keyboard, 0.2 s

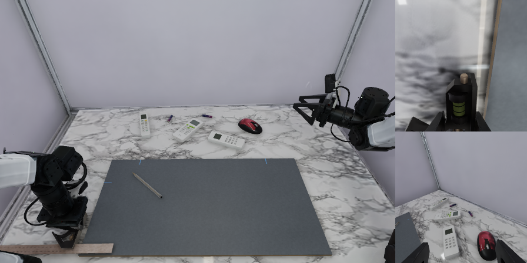R 314 445 651, -82 -1 57, 56 19 81, 67. L -340 628 347, 0 100 1, 100 0 1, 29. Camera 656, -1 65 76, 100 1 0

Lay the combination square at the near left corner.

L> x29
